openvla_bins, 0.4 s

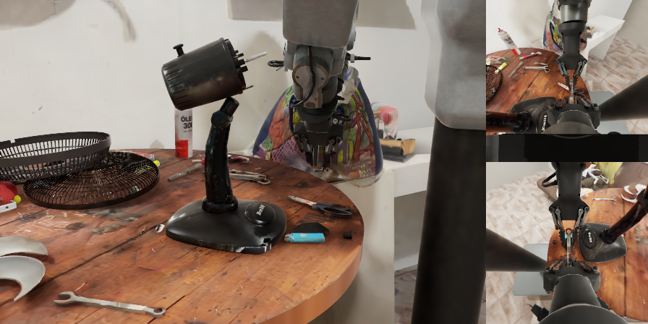R 164 11 1063, -11 97 -20, -97 -7 22, 14. L 155 6 1019, 13 61 78, 97 7 -22, 24. Camera 411, 1 -96 -28

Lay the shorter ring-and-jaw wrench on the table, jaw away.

128 128 128 128 128 128 0 128 131 131 129 128 128 0
